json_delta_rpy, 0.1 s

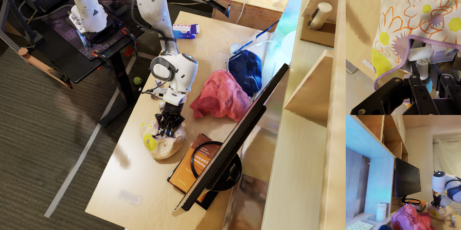R 739 -225 80, 17 -63 -76, 51 72 -47, 23. Camera 1074 -530 1138, -31 33 -89, 74 67 -1

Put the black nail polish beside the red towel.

{"arm": {"grip": 0.28}}
